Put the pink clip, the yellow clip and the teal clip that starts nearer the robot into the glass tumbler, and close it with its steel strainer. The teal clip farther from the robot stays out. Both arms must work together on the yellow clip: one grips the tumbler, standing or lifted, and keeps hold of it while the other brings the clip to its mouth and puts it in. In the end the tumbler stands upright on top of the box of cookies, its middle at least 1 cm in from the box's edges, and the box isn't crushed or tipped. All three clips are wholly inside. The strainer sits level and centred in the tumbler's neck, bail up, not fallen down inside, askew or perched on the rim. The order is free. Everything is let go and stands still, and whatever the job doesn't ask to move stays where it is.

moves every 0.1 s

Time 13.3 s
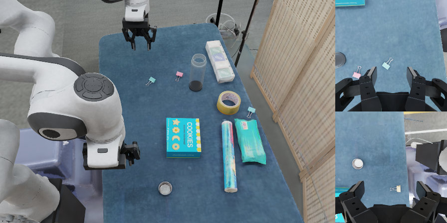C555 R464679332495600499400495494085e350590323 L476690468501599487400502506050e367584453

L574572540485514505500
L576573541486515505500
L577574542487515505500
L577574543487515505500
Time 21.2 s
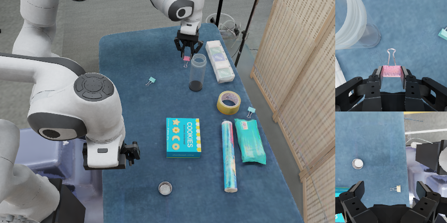C555 R464679332495600499400495494085e350590323 L524719490497600491402499517029e429600456

L487426483532477496490
L490430485532477496490
L494435484532477498490
L497440483533477500490
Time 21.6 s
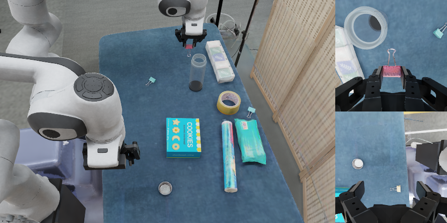C555 R464679332495600499400495494085e350590323 L524700486499598520400499499029e418592449

L505451479533476503490
L515459476534476504490
L525475473534477506490
L534490471534479507490
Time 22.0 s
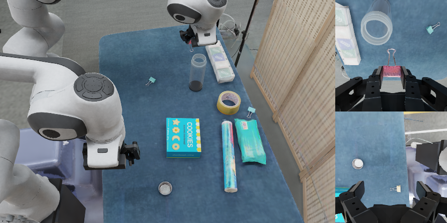C555 R464679332495600499400495494085e350590323 L527685474485586549403497475029e421596440

L535503476530482507490
L533510481526485506490
L525511492519489504490
L518507500513492502490
